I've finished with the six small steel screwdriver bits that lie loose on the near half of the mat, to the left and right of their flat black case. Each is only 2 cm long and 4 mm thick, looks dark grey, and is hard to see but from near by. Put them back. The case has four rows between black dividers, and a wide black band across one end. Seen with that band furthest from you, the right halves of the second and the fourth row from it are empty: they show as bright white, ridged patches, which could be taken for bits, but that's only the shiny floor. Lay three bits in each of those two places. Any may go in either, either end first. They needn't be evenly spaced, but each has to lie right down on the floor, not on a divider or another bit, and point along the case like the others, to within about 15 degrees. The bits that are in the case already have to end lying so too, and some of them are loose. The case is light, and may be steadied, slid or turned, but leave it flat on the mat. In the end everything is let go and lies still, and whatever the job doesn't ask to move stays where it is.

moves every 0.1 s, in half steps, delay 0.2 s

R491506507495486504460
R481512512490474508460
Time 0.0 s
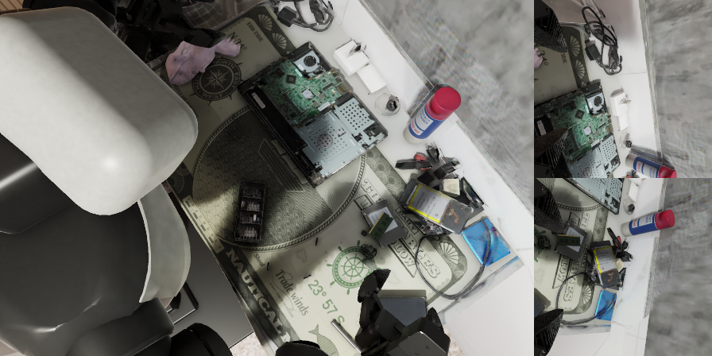C573 R570688256553560560574502433093e467675200 L481686396578558525531500405092e386676324

R473522519482456510460
R463528527477442512461
R462532524472436509476
R461534526473436507486
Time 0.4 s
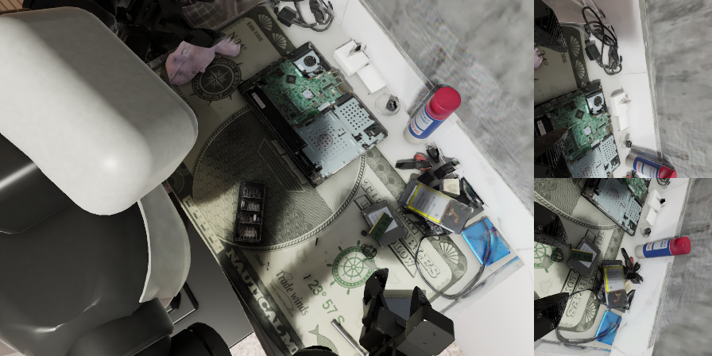C573 R564692260529570565591502458047e478670189 L481686396578558525531500405092e386676324

R460536525472436504495
R460536525471438501500
R460538525470436499500
R461538526470436496500
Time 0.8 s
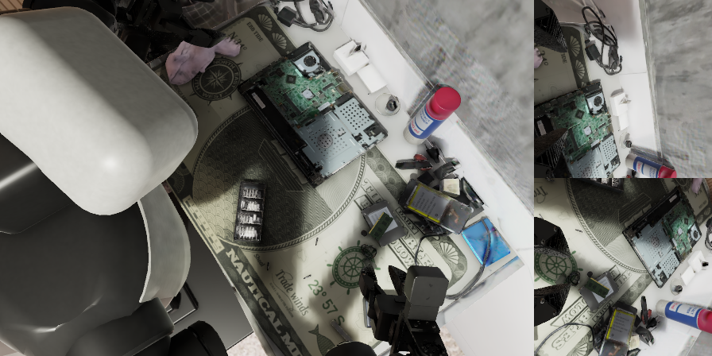C573 R555698266498583556600501503034e498659178 L481686396578558525531500405092e386676324

R461540526470436492500
R461540526472436488500
R460544525476436486500
R460544528477436484500
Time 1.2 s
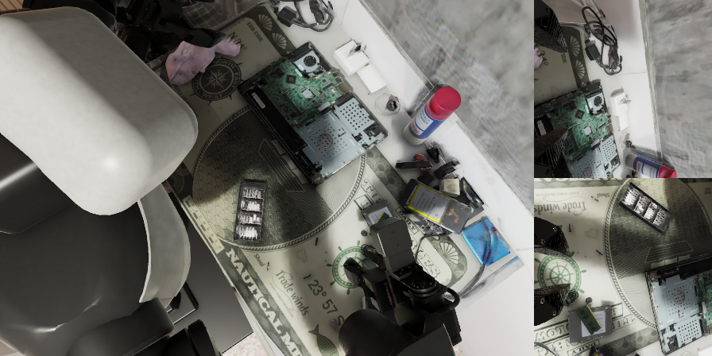C573 R547706271482593532588500548034e515650180 L481686396578558525531500405092e386676324

R461548526479436481500e547494546
R461550530483436478500e539500549
R461560526484436476500
R457568530486436477500
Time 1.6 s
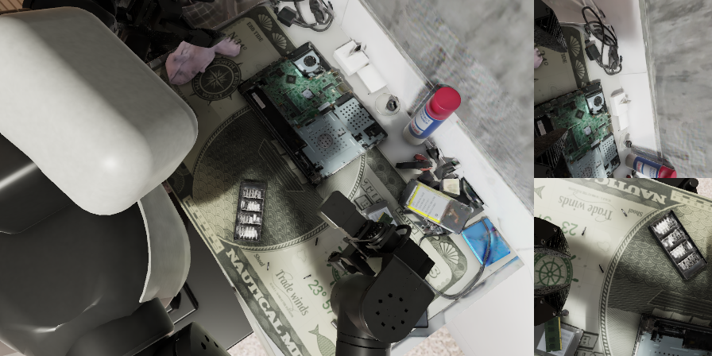C573 R540716276487599510557499582034e524649188 L481686396578558525531500405092e386676324

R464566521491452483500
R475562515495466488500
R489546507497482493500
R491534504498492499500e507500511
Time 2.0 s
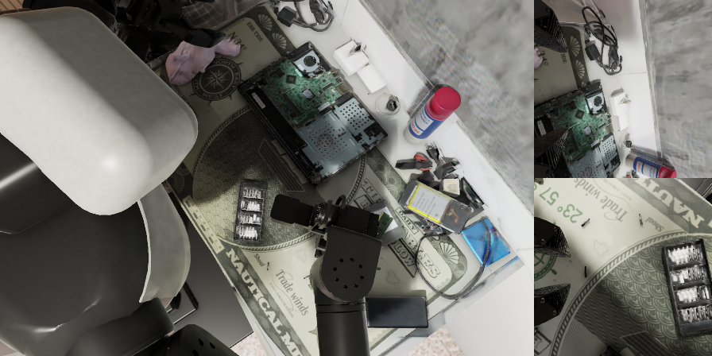C573 R534729280500600500524500597034e527652195 L481686396578558525531500405092e386676324

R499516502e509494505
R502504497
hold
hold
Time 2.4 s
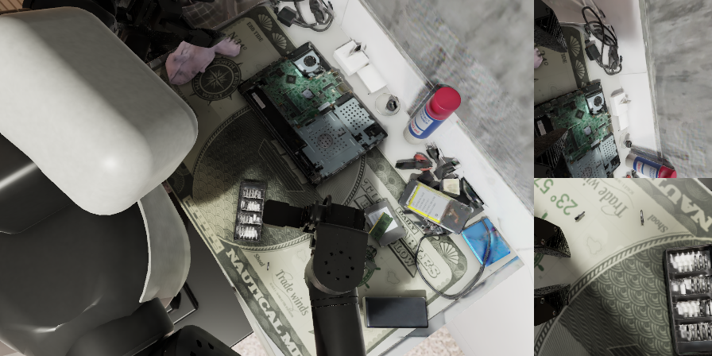C573 R533733281500600500520500598034e527653197 L481686396578558525531500405092e386676324

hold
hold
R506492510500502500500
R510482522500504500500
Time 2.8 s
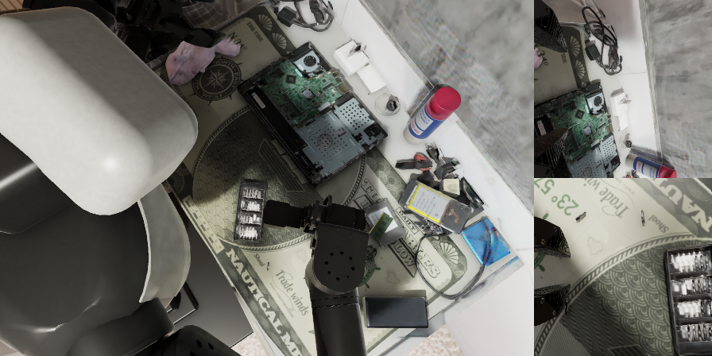C573 R533733281500600500520500598034e527653198 L481686396578558525531500405092e386676324

R523490551501508498500
R534504569501512498500
R528514559500510500500
R519520539500508500500
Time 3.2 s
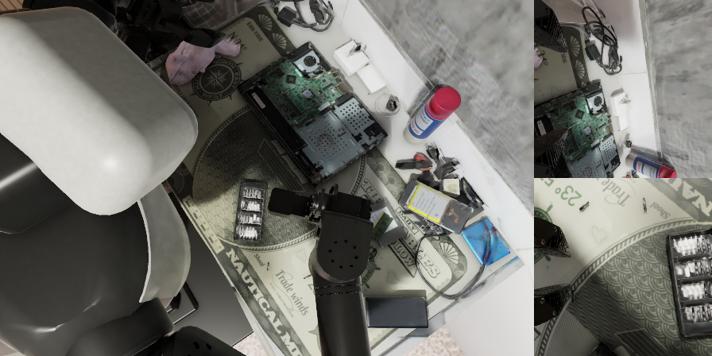C573 R537732289500600500526500597034e528655203 L481686396578558525531500405092e386676324

R509520520e510498522
R503516511e512492512
R503508502
hold
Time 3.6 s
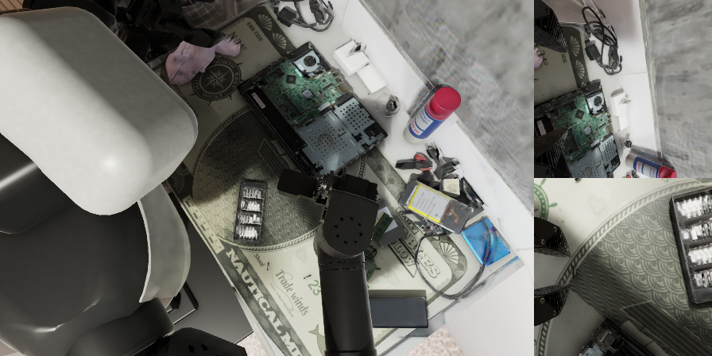C573 R540736295500600500529500596034e529656211 L481686396578558525531500405092e386676324

hold
hold
R499504502500498500500
R495508504500496500500
R492508505500494500500
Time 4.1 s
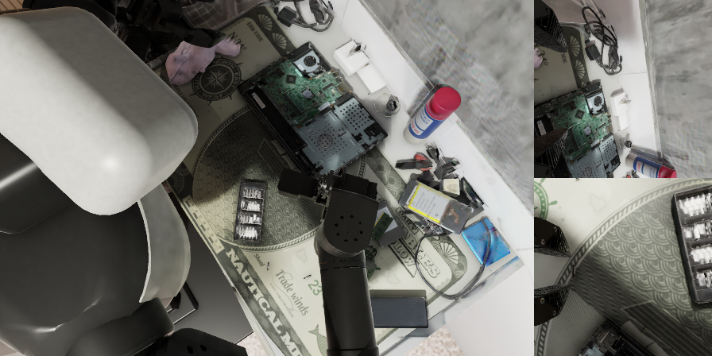C573 R540736294501600500529500596034e530656211 L481686396578558525531500405092e386676324

R492508505
R498510503
R498508503
R497508501
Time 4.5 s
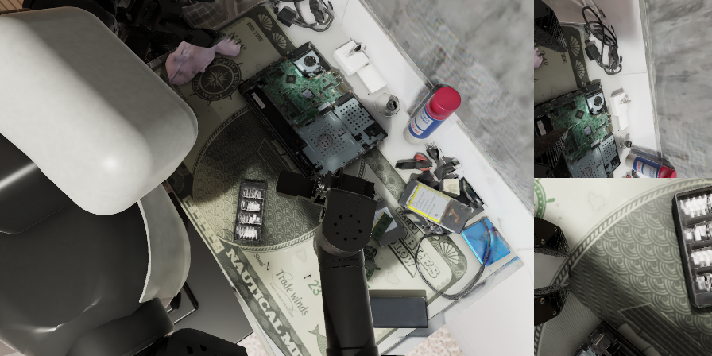C573 R539738295501600500527500596034e530656212 L481686396578558525531500405092e386676324

R499506502e506492501
R498508499e508492502
R504506498
R504506498
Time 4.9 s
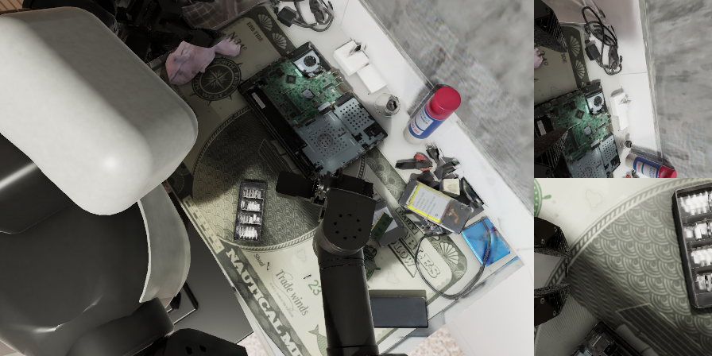C573 R539739295500600500526500597034e530656212 L481686396578558525531500405092e386676324

R503506499
R503506499
R502506501
R500506500
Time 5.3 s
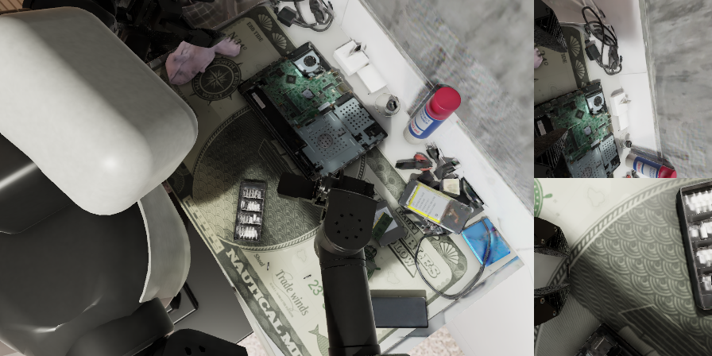C573 R540741295501600500526500596034e531655212 L481686396578558525531500405092e386676324

R500506500
R500500500
hold
hold
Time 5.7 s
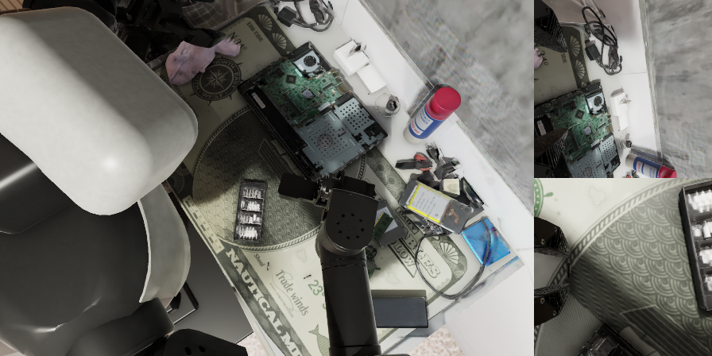C573 R540741295501600500526500597034e531655212 L481686396578558525531500405092e386676324

hold
R500500500500500500480
R500500500500500500481
R500502500500500500485
R498502499500500500494
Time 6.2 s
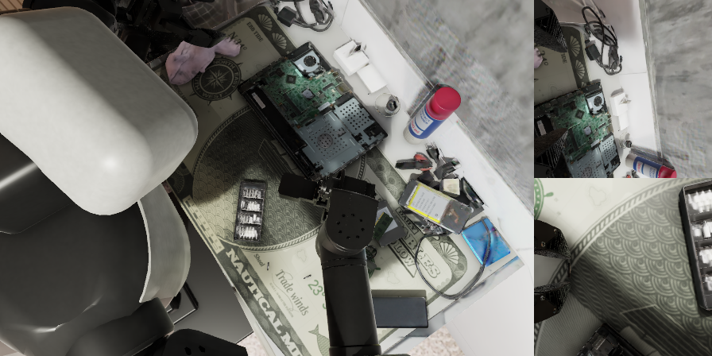C573 R541741295501600500526500597020e531655212 L481686396578558525531500405092e386676324

hold
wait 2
R498492499500500500506
R498482499
R474470496500498500500
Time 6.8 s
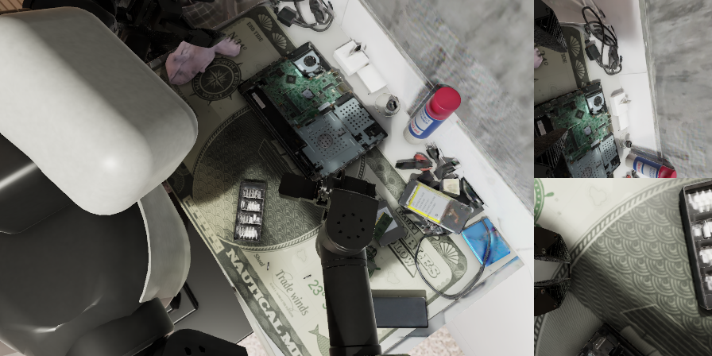C573 R541740295501600500526500597019e531655212 L481686396578558525531500405092e386676324

R455462494500494500500
R404468485502488501500
R368476475500484500500
R343488470500480504500
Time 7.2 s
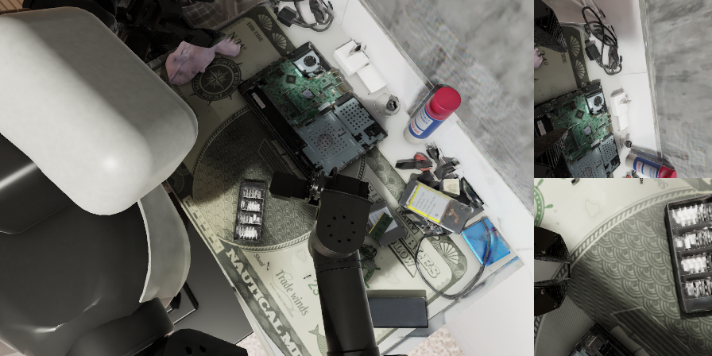C573 R532734293502600500523500597019e529656209 L481686396578558525531500405092e386676324

R344496472500480504500
R376506477501486503500
R402512486501488503500e484516507
R443514490499494502500e498504511
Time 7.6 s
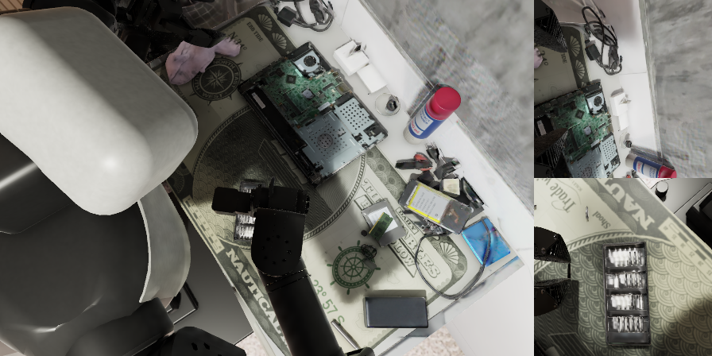C573 R504733288501600500511500599019e525659207 L481686396578558525531500405092e386676324

R467514497
R490508501
R496502500
hold
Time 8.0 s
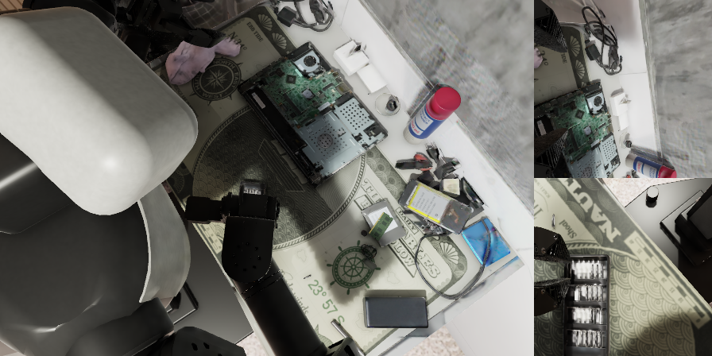C573 R497736286501600499509500600019e523661208 L481686396578558525531500405092e386676324

hold
R495504501
R492508502502504501500
R495508501
R496506500
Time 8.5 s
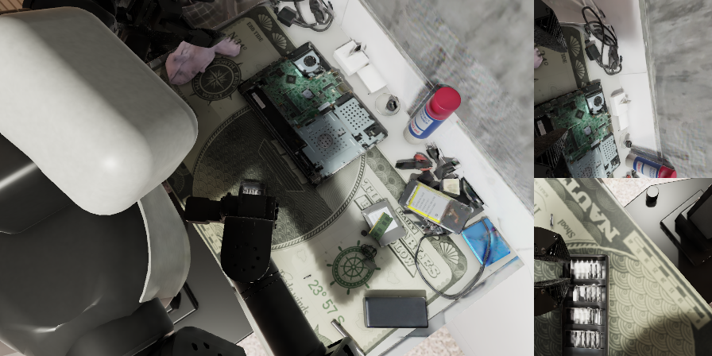C573 R496737287500600500510500599019e523661208 L481686396578558525531500405092e386676324

Re509496508
Re509496508
hold
hold
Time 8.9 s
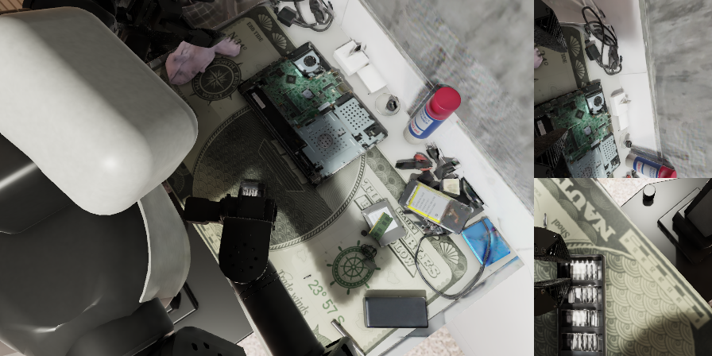C573 R496737286500600500510500599019e523662208 L481686396578558525531500405092e386676324

hold
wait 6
R500500500500500500514
R500500500500500500508
R500500500500500500505
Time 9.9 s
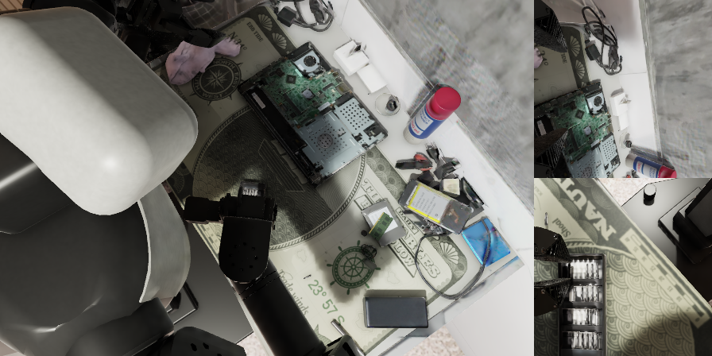C573 R496737287500600500510500599021e523661208 L481686396578558525531500405092e386676324

hold
hold
hold
R500490500
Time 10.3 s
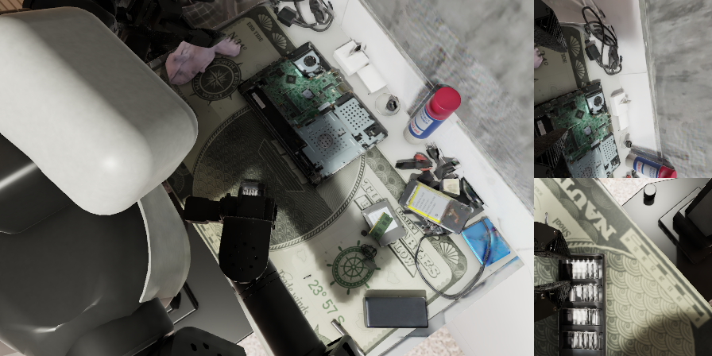C573 R496737287500600500510500599027e524661208 L481686396578558525531500405092e386676324

R500480500
R508476495500488500500
R518478490500476500500
R533482480499458497500e548444482
R539484477501442498500e554432479
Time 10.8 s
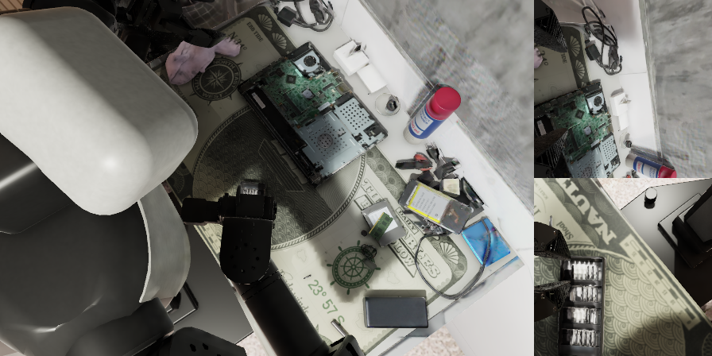C573 R496733285499600500496500600027e528656207 L481686396578558525531500405092e386676324

R545488471499438497500
R547492472499440497500
R545496471499440497500
R550498471499442497500
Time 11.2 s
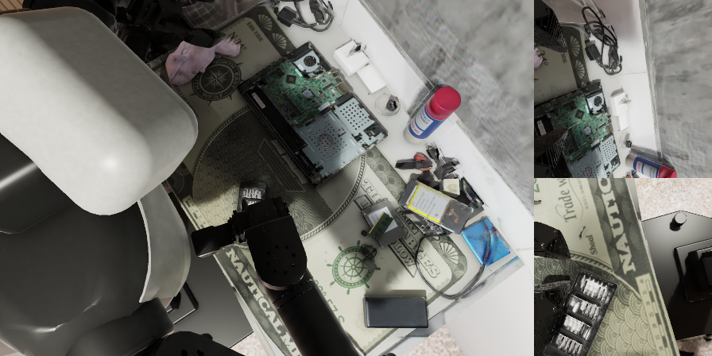C573 R502731280499600500456499590027e535646204 L481686396578558525531500405092e386676324

R547500472499442497500
R547500472499440497500
R544502473499440497500
R546502474499440497500
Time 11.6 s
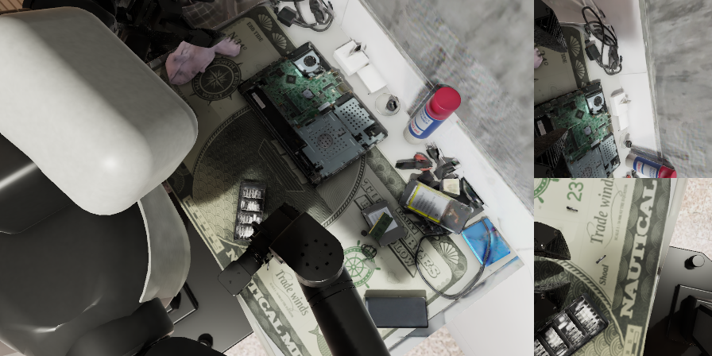C573 R509730275499600500421499561027e541637204 L481686396578558525531500405092e386676324

R544504473499440497500
R542504476501440498500e507488509
R539508474501440498500e503494507
R538508476501440498500
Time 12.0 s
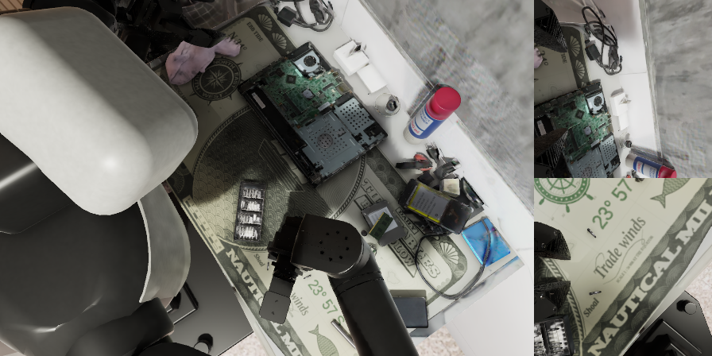C573 R516731269500600500402500519027e544632206 L481686396578558525531500405092e386676324

R536512475500440500500
R536512479501440498500
R527514481501452498500
R517516480498462499500e513462498
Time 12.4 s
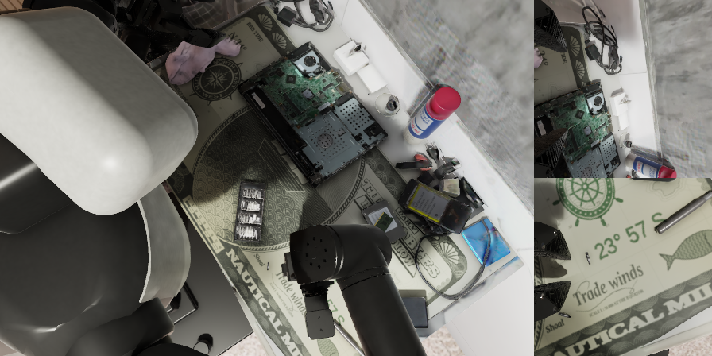C573 R524734264500600501403500475027e545630206 L481686396578558525531500405092e386676324

R510518483498478499500e513468505
R509518485498488499500
R504510493
R500504496
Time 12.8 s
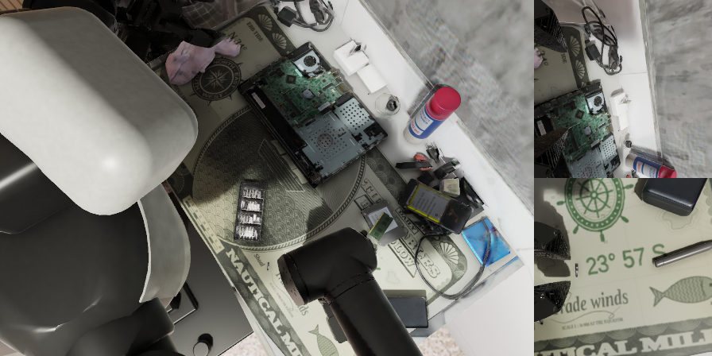C573 R527738262500600501410501457027e546626206 L481686396578558525531500405092e386676324

hold
hold
R502504497498500499506
R504508498498500499506
R503508495497500501505
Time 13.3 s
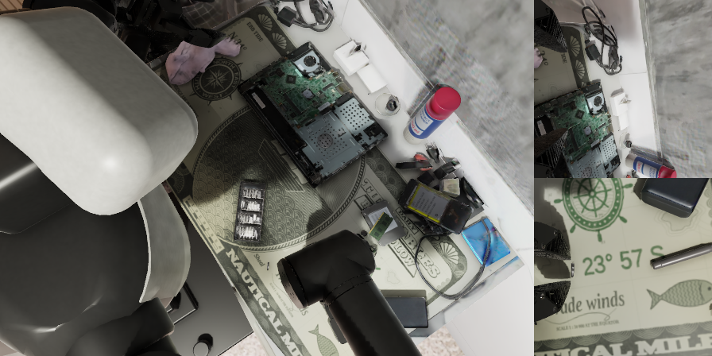C573 R527738262500600501410501456028e546625206 L481686396578558525531500405092e386676324

R501510494
R501512498
R501510498
R499508497e504492505
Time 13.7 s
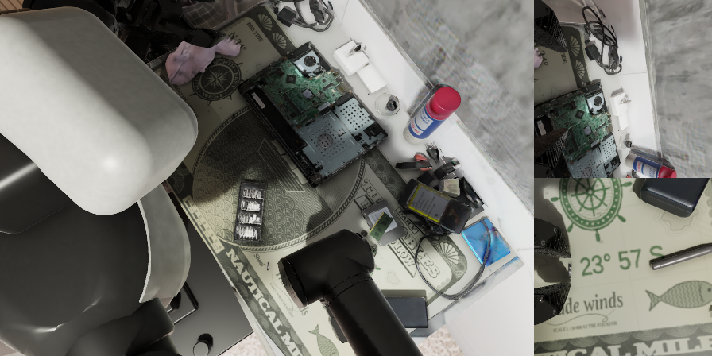C573 R527740261500600500410500456032e546625207 L481686396578558525531500405092e386676324

R499506497e504490505
R505504499
R504506498
R500500500
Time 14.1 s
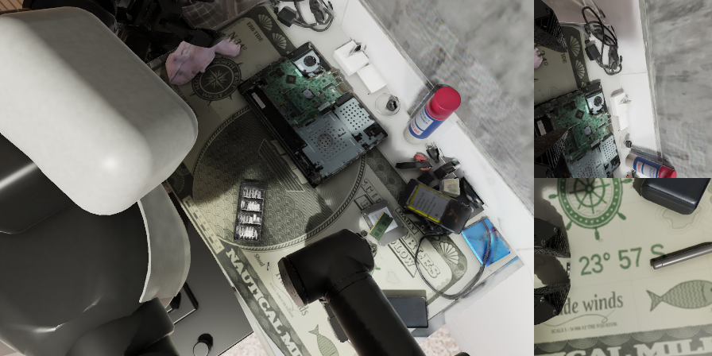C573 R527741261500600500410500456032e547625208 L481686396578558525531500405092e386676324

hold
hold
hold
hold
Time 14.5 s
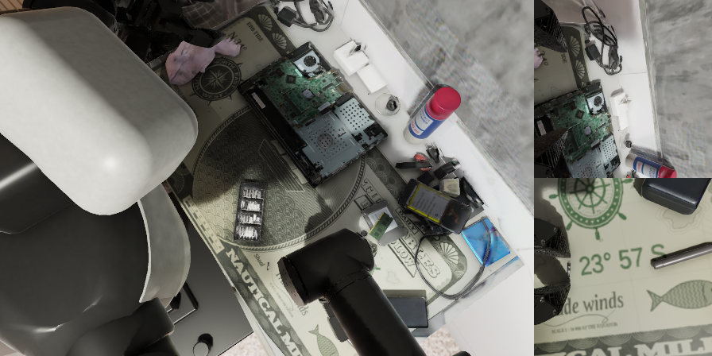C573 R527741261500600500410500456032e547625208 L481686396578558525531500405092e386676324

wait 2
R500500500500500500482
R500500500500500500482
R500500500500500500486
R498502496499500502494
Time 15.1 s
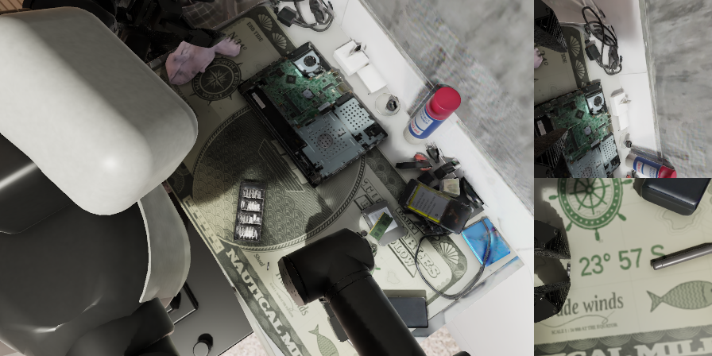C573 R527741262500600500410500456020e547625208 L481686396578558525531500405092e386676324

R498502496
hold
hold
R498492496500500500506
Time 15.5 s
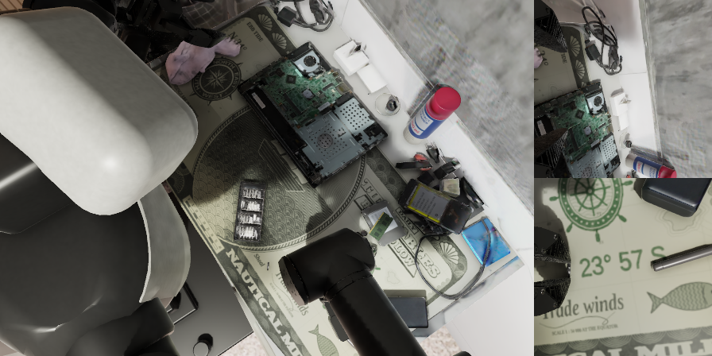C573 R527741262500600500410500456019e547625208 L481686396578558525531500405092e386676324

R498482496
R494474506500514500500
R491470518501528498500
R478476529503550499500
